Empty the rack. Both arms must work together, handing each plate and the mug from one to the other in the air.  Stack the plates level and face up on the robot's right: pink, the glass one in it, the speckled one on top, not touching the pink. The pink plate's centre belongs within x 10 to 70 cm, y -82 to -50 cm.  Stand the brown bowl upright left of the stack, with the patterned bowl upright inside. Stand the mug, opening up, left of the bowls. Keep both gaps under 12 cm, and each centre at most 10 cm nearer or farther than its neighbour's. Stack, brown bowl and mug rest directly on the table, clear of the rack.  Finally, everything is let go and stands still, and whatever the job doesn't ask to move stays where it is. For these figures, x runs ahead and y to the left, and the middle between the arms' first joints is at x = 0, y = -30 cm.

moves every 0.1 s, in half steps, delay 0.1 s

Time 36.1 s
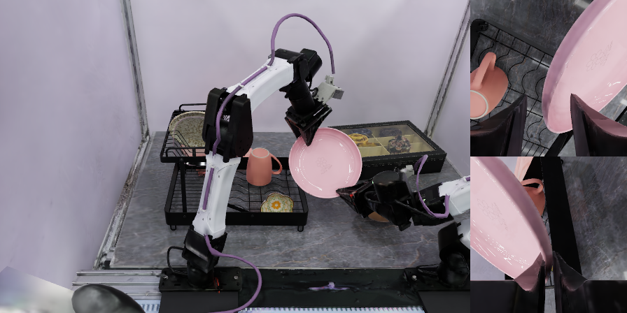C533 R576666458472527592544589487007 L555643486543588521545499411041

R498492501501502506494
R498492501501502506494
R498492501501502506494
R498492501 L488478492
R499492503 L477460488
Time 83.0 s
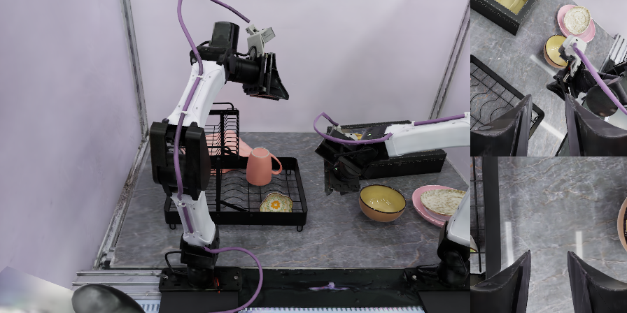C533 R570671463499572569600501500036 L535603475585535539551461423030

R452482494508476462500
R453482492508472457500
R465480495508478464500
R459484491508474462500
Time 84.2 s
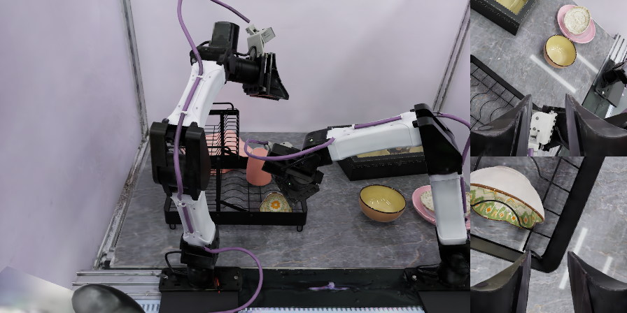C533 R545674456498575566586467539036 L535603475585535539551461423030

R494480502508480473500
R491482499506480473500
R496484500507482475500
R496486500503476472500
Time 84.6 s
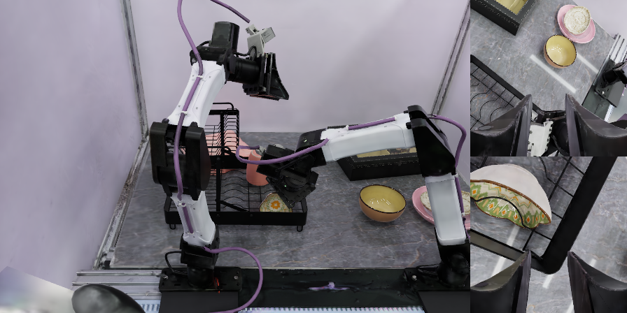C533 R543674456499575566580461546036 L535603475585535539551461423030

R496490502502470469500
R496488502503472471500
R499488498503480477500
R503486497504488483500
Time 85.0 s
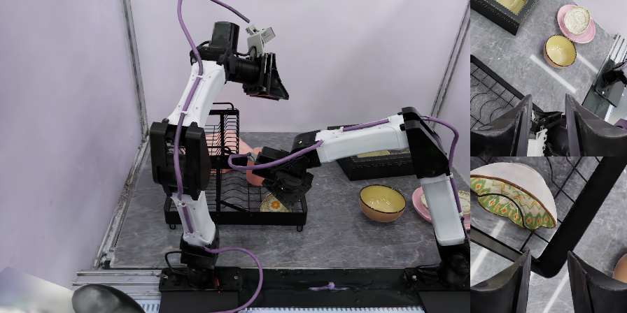C533 R542675457499576565570454555036 L535603475585535539551461423030

R503482497504492489500
R504482498503494492500
R504482498503496492500
R502484499504498494500
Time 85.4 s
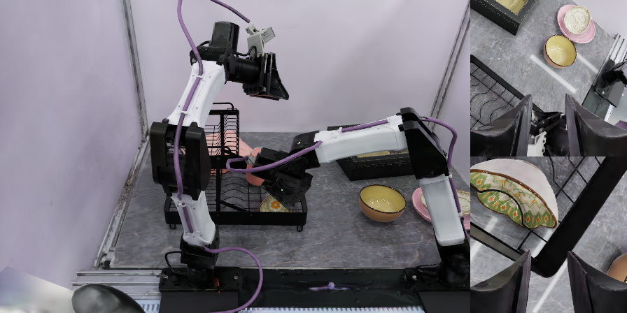C533 R542675456499576565566452558036 L535603475585535539551461423030

R502488499
R505496502
R508500503
R505500507
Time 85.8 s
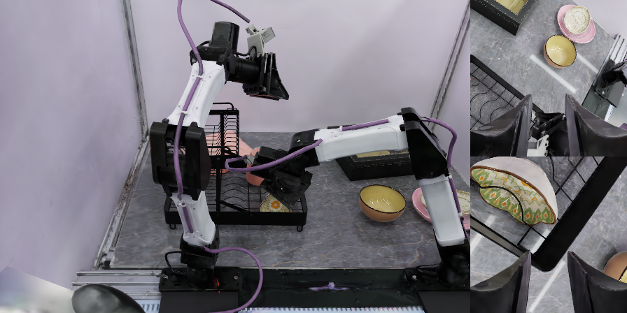C533 R542673455499576565564450559036 L535603475585535539551461423030

R502498506
R502500504
hold
hold
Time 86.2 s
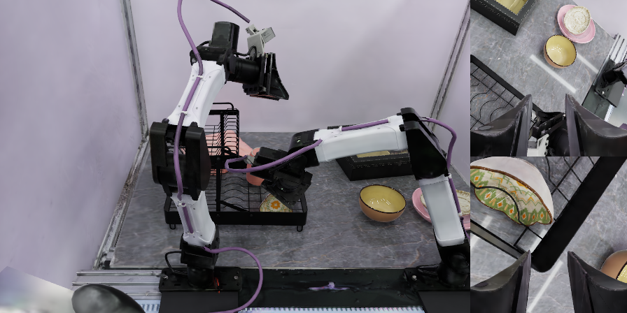C533 R542673456500575566564449558036 L535603475585535539551461423030

hold
R497512514500500504500
R496522526499500509500
R493532535500500511500
R495538539499500509500
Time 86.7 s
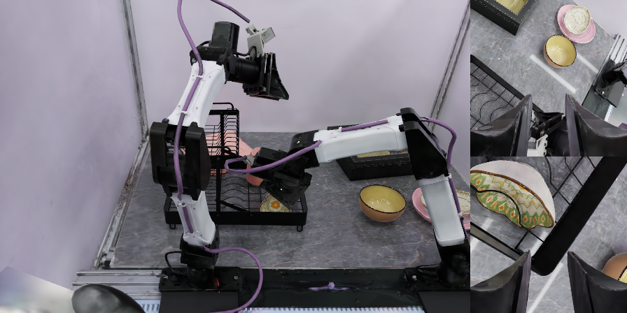C533 R542674457499574567564449558036 L535603475585535539551461423030

R492532536499500509500
R488530529498500510500
R490534522496498506500
R492538521495498504500
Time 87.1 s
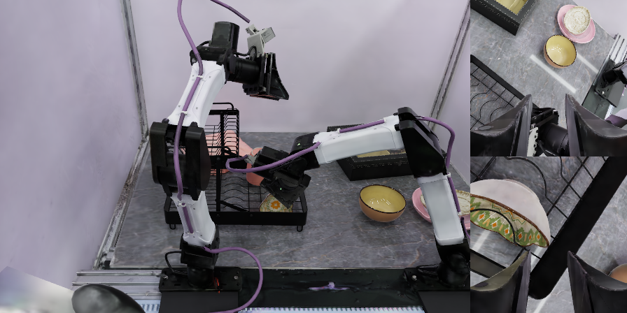C533 R542677462498573568566450556036 L535603475585535539551461423030

R494538522495498504500
R496538521495498504500
R497532514493498505500
R494524507493498505500
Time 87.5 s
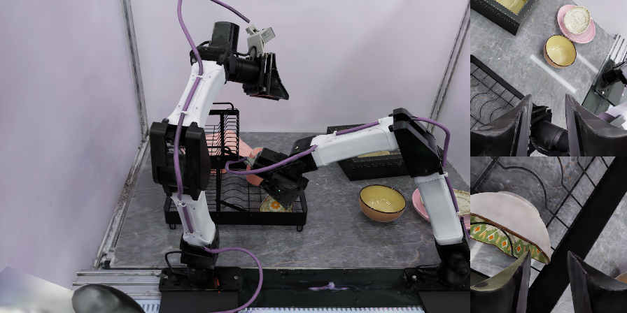C533 R541681465498573569566449556036 L535603475585535539551461423030

R494518502493498505500
R495516498493498505500
R497516497493498505464
R497516497493498503464
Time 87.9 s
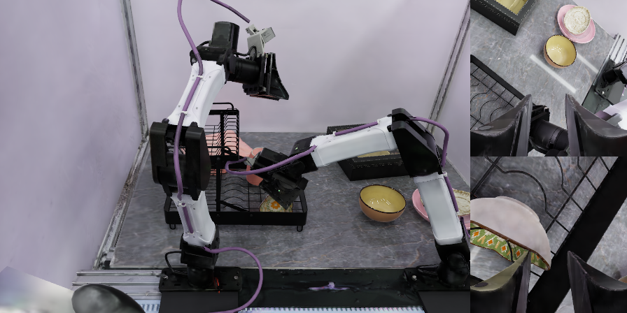C533 R541681466498573569566450556030 L535603475585535539551461423030

R497514499494500502477
R497510499495500504495
R497510499495500504495
R497510499495500504495
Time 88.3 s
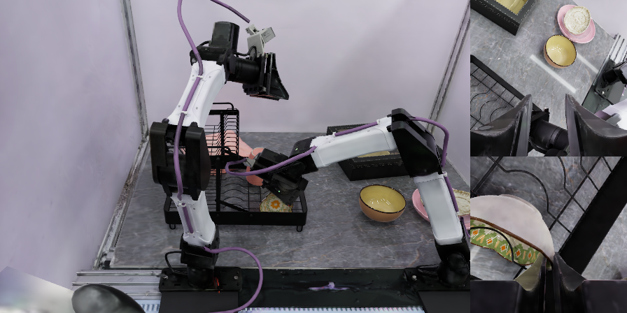C533 R541682466497573568565450557006 L535603475585535539551461423030

R498510501
R498510501
R498500501505500502495
R498492501512500502495
R499484503522500501495
R499478503531500502494
R498472505539502501494
R500464511544502501494
